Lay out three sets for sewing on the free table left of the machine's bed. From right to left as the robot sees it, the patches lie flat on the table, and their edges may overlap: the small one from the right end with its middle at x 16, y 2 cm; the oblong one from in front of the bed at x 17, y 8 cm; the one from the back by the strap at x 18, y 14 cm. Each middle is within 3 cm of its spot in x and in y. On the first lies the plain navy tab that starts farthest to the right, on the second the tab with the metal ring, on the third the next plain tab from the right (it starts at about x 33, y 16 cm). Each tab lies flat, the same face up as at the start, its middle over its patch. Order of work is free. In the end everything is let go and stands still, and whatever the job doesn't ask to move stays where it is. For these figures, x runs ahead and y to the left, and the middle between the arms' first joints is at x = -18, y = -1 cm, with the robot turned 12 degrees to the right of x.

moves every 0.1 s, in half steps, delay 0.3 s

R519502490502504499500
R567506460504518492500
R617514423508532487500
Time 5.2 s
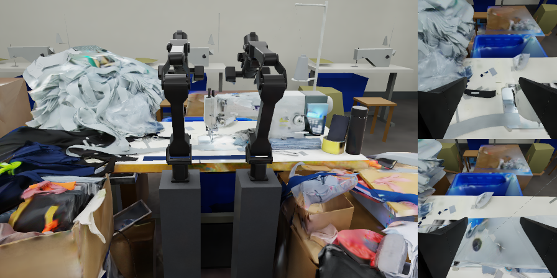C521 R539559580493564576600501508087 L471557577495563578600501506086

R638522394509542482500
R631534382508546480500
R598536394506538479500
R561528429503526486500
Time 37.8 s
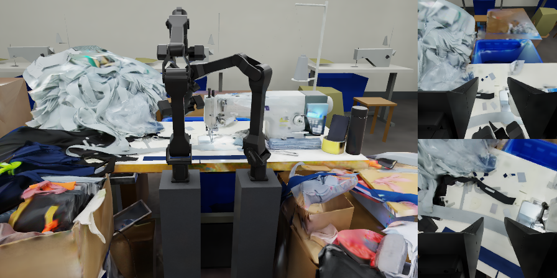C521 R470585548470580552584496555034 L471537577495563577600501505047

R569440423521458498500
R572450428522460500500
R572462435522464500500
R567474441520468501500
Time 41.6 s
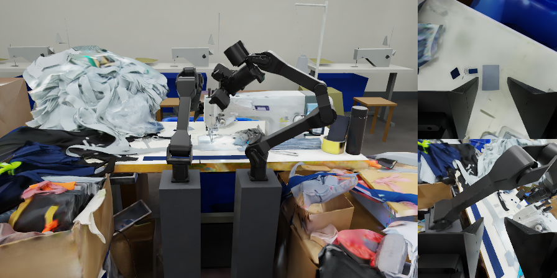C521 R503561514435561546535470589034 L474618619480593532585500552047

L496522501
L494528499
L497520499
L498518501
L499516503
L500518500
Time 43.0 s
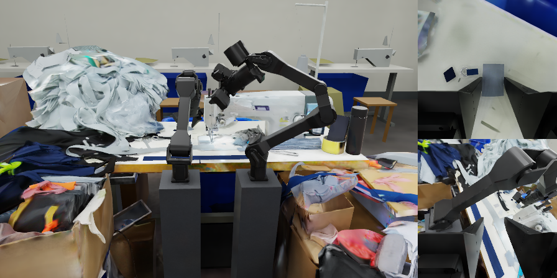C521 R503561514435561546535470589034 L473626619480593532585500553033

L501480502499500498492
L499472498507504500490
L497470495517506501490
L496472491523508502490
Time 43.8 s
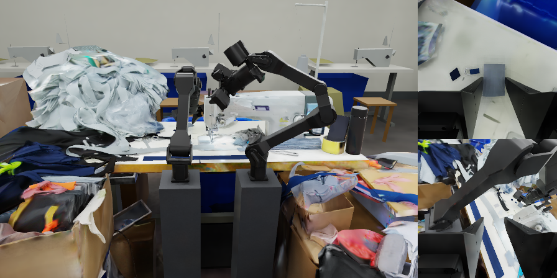C521 R503561514435561546535470589034 L473619618482588543588494548032

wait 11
L494500494
L480498477497504502490
L460492454494506502490
L447490432492508503490
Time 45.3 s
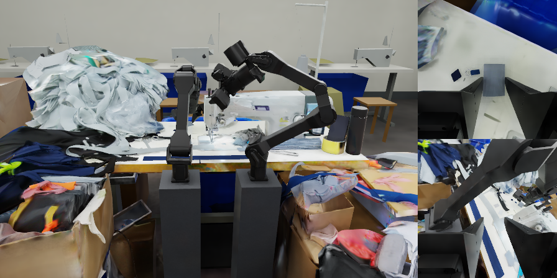C521 R503561514435561546535470589034 L472618617482588543588494548032

L441490412492510503490
L439496394491512501490
L445498385491514501490
L452506381491514501490
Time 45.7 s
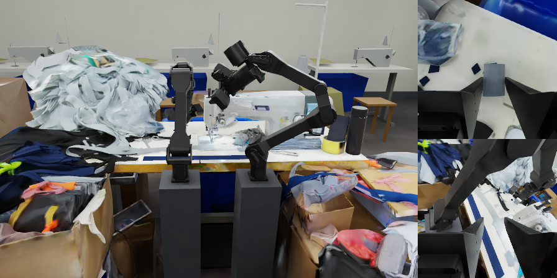C521 R503561514435561546535470589034 L463616605482590540590498544032

L463510383492514503490
L473514391493512500490
L483516406494510499490
L491514429497508499490
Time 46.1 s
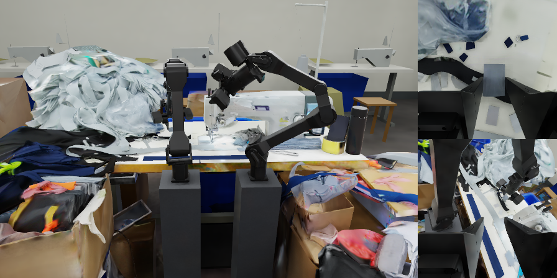C521 R503561514435561546535470589034 L453616581485592536593501536032

L497512456
L501504483
hold
hold
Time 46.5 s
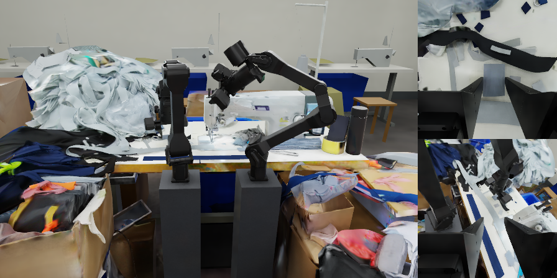C521 R503561514435561546535470589034 L451619566488593535595501531032

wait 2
L498512504
L491520508
L489528509
L493522507
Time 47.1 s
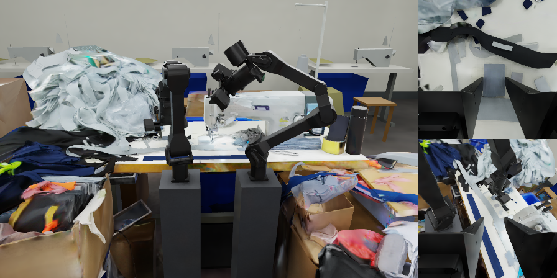C521 R503561514435561546535470589034 L451620567488593535595501531032

L498518504
L500514500
L500512500
L500508500
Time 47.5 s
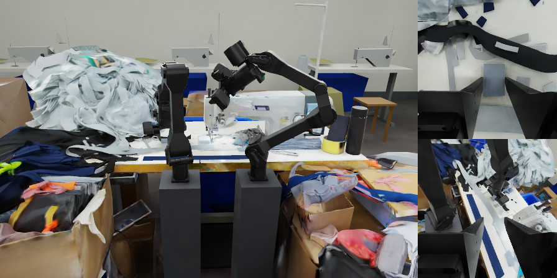C521 R503561514435561546535470589034 L449623568488593535595501531032

L500502500500500500514
L501502497500500500514
L502502499500500500511
hold
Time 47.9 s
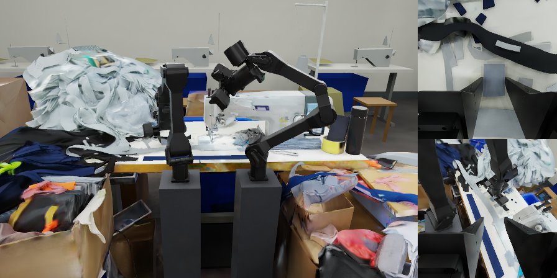C521 R503561514435561546535470589034 L449625568488593535595501531034

L500488500
L500476500
L499468503502500499486
L499470503503502501486
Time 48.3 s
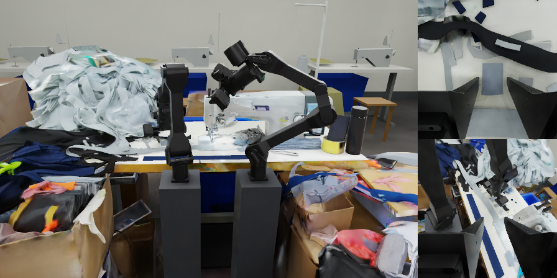C521 R503561514435561546535470589034 L449625568488593535595501531046

L499470503
L500470500504500502500
L500478500
L501478502503500501500
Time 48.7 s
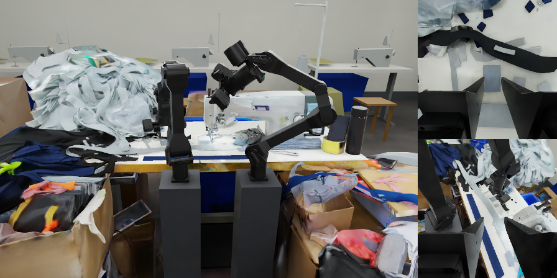C521 R503561514435561546535470589034 L449619568488592537595500530033

L499474503504500499500
L498470501
L498470501504500502500
L499476503
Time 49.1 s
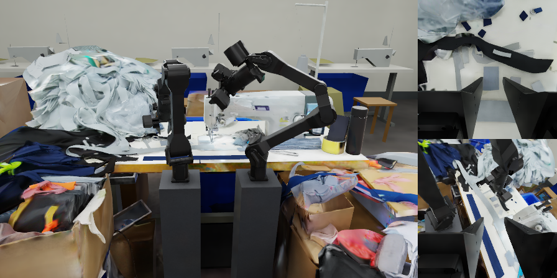C521 R503561514435561546535470589034 L449613568487591539595500530032

L501490502
hold
hold
hold
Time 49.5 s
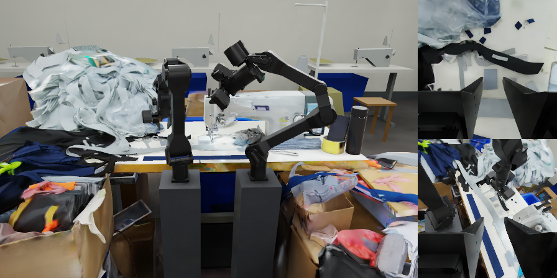C521 R503561514435561546535470589034 L449609569487590541595500530032

hold
L494500513503500501500
L480504549506498501500
L464514594509498503500
L452526623511498505500
L450540624509498503500
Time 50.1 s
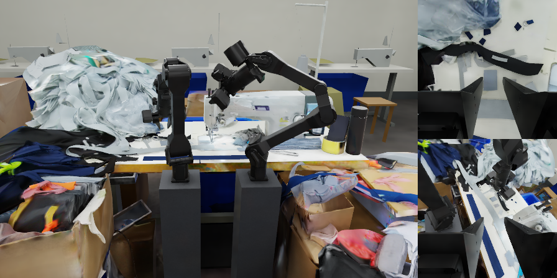C521 R503561514435561546535470589034 L448609572487590542595500530032

L457544605509498503500
L472532569507498503500
L488514529
L497504507
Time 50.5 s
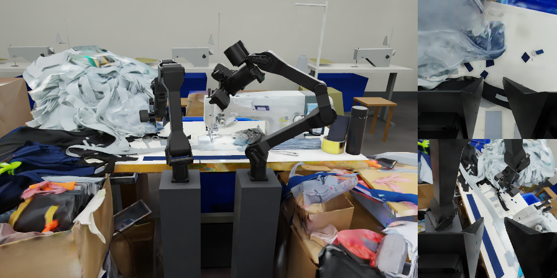C521 R503561514435561546535470589034 L438617595484586547595501532032

hold
hold
hold
hold
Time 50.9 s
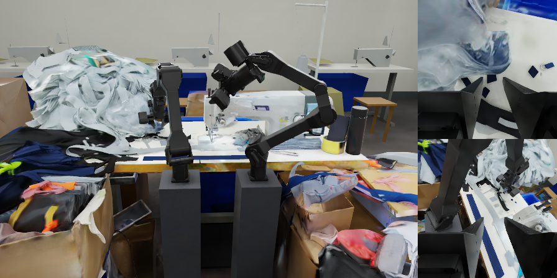C521 R503561514435561546535470589034 L437619599483586548595501532032

hold
L498510504
L494520509
L494520506500502500500
L496518505
L499518506
L502518499
L503516493
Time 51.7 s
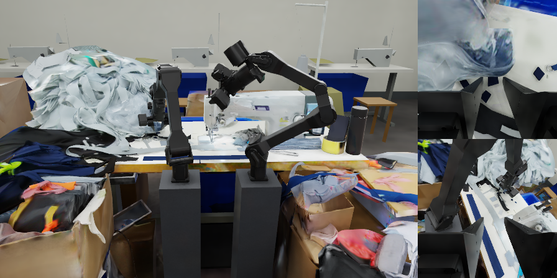C521 R503561514435561546535470589034 L436622600483586549595501532032

L503512493
L502506496
L501504497500500500476
L501504497499500498476
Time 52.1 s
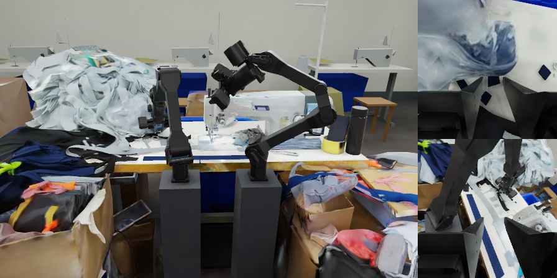C521 R503561514435561546535470589034 L436625600483586549595501532032

L501504497497500499490
L502504499497500499493
L502496499500500500493
L498490497500500500493
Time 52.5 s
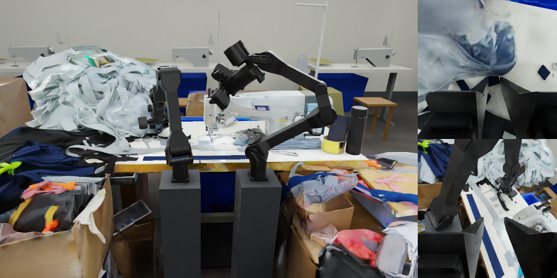C521 R503561514435561546535470589034 L436625600483585549595500532016

L499490491
L499484491
L501476494504498502490
L503470498508498504490
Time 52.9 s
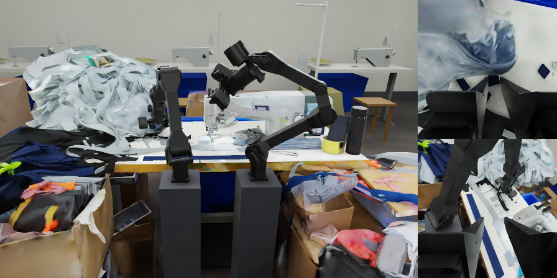C521 R503561514435561546535470589034 L436624599483586548595501532016

L502468499509496506490
L502468499509496506490
L502466499508496504490
L502466499511498505490
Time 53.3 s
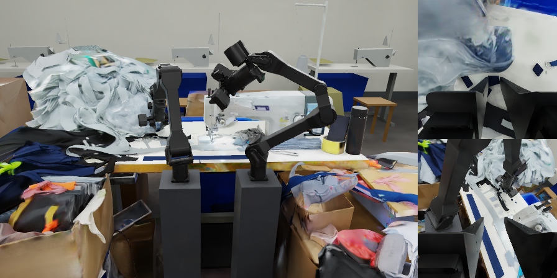C521 R503561514435561546535470589034 L436619598480583552594502533016

L500480500507498503490
L500492500
L500496500
hold
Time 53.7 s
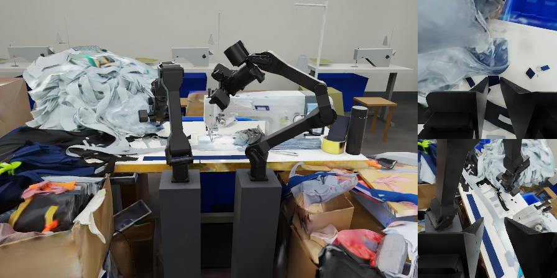C521 R503561514435561546535470589034 L437614598477580555594503534016

hold
L499496503
L504498488498502501490
L517496450494506499490
L535500405491510497490
L549508374488514493490
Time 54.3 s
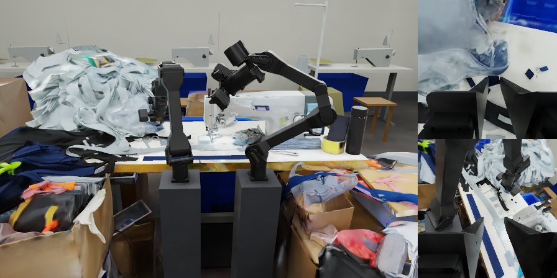C521 R503561514435561546535470589034 L437613597477580555594503535016

L554518368488516493490
L548524384489514495490
L531518424493510497490
L515508468
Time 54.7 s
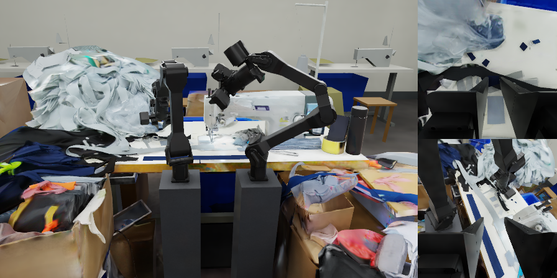C521 R503561514435561546535470589034 L447615572485585551597502525016

L504502492
hold
hold
hold
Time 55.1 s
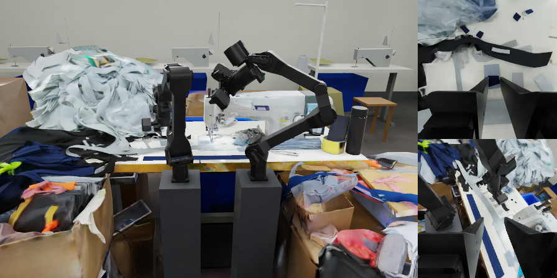C521 R503561514435561546535470589034 L450616566488586550598501522016

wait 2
L499510506
L498518511
L496524512
L497522509
L498520508
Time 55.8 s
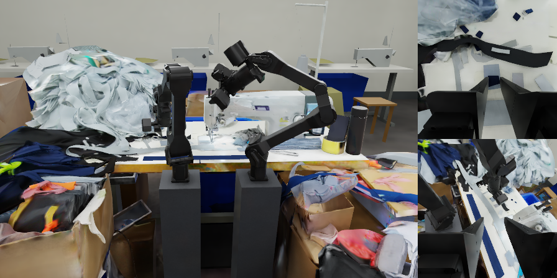C521 R503561514435561546535470589034 L449618567487586550598501522016

L498516508
L498514504
L501514502
L500510500
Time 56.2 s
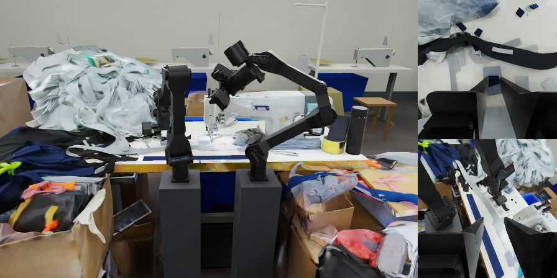C521 R503561514435561546535470589034 L449622568488586550598501522016

L500508500
L500504500499498498515
L500500500500498500515
L500498500500500500512
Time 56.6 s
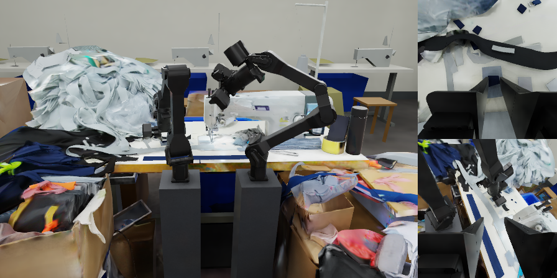C521 R503561514435561546535470589034 L449624568488586550598501522016

hold
L498488501
L500478500
L500470500502500499492
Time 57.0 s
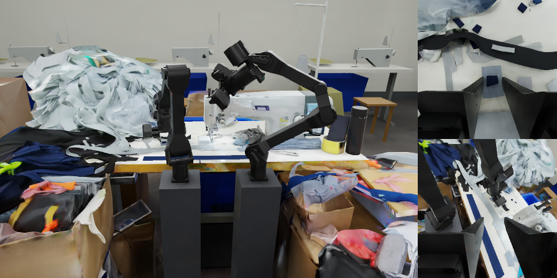C521 R503561514435561546535470589034 L449624568488586549597501523030

L500468500500500500492
L500478500
L500490500
hold
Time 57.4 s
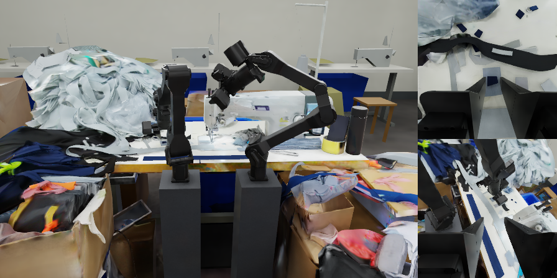C521 R503561514435561546535470589034 L449619568488586550597501523020

hold
hold
hold
hold
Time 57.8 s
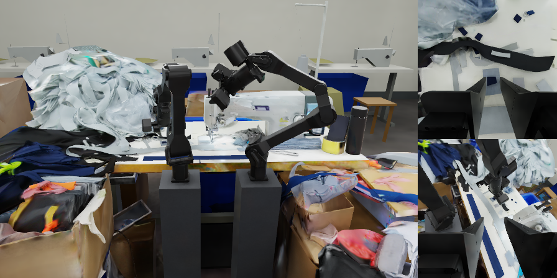C521 R503561514435561546535470589034 L449618569488586550597501522022

hold
L499500503
L502496513500506500500
L502492525497514502500
L504488538495522503500
L507486550494526502500
L510486558492532503500
L510488565492536503500
L513490570492540503500
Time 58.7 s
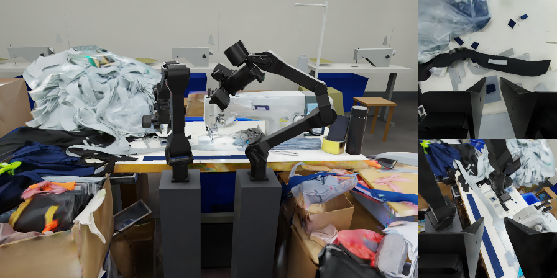C521 R503561514435561546535470589034 L450616576493587548599503510022

L515492574492542503500
L518494574494544502500
L520498573494544502500
L525504570494546502500
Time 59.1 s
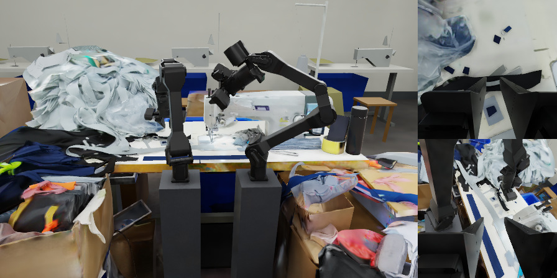C521 R503561514435561546535470589034 L453614590504590544598504483022

L525508567496544501500
L526512562497542499500
L528514553499540498500
L528514546499538498500
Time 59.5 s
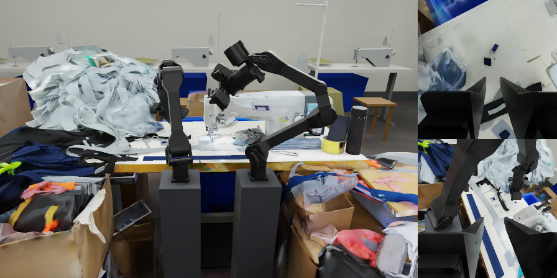C521 R503561514435561546535470589034 L458615605517592536587503450022

L524516539501534497500
L520516530501528497500
L518514524502522499500
L514510517500516500500
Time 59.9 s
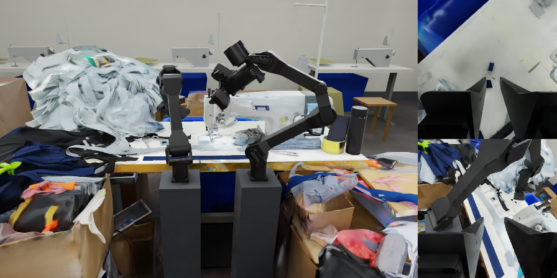C521 R503561514435561546535470589034 L464618614527591530572502430022

L508506509500510500500
L504504502
hold
hold
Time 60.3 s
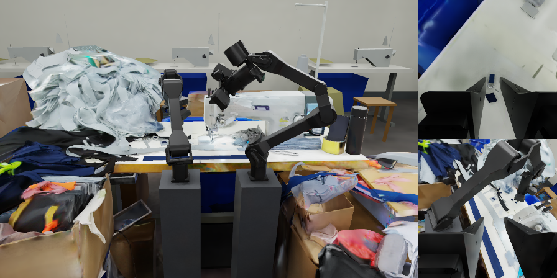C521 R503561514435561546535470589034 L466619617530591528564502423022

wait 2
L501512504
L504518507500504500500
L503514505
L502514503
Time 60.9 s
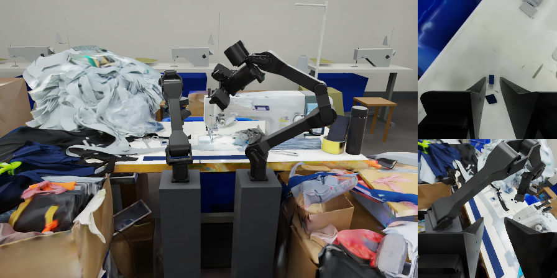C521 R503561514435561546535470589034 L466621617531591527564502423022

L501516504
L501512502
L499512498
L498512494
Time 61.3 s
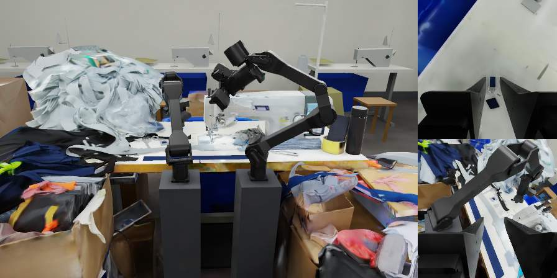C521 R503561514435561546535470589034 L467624618531591527563502422022

L498508497
L499504498
L499504498500500500478
L501504497500500500478
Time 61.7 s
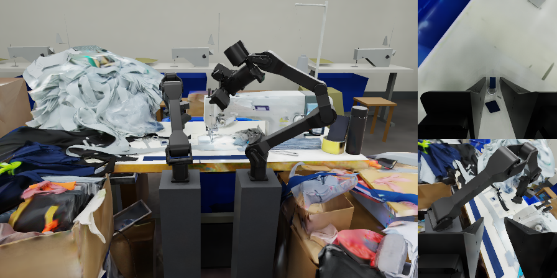C521 R503561514435561546535470589034 L467625618531591527563502422022

L500504500500500500491
L500502500498500501493
L500492500498500501493
L499480503500500500493
